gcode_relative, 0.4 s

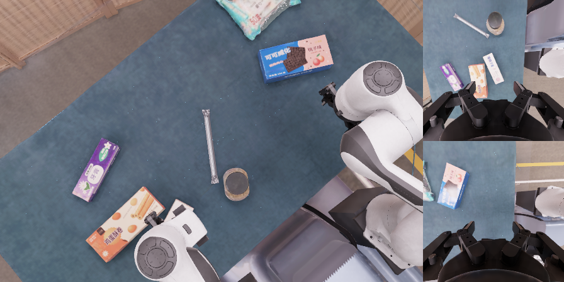R 333 -228 299, -2 1 -100, -100 -1 2, 83. L 342 274 321, 4 -1 -100, -100 -2 -4, 82. Camera 342 156 1482, 11 -8 -99, -60 -80 0

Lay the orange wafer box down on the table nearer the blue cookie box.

T1 G91 G1 X25.1 Y89.3 Z-29.8 A2.8 B2.0 C0.7 S53.3
T2 G91 G1 X17.3 Y50.7 Z-36.0 A-2.5 B0.2 C0.8 S53.8
